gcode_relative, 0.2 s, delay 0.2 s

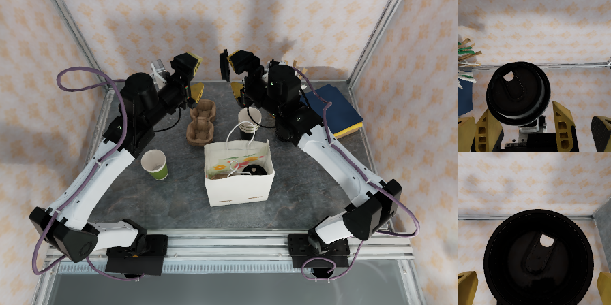R 377 -17 432, 75 65 -10, -5 -9 -99, 86. L 351 64 458, 78 -63 -3, -1 -6 100, 82. Camera -176 -15 970, 49 1 -87, 0 -100 -1

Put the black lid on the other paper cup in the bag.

T1 G91 G1 X-0.1 Y4.7 Z0.9 A0.8 B0.0 C-0.1 S82.2
T2 G91 G1 X2.1 Y0.3 Z0.8 A-1.0 B0.0 C0.1 S82.4
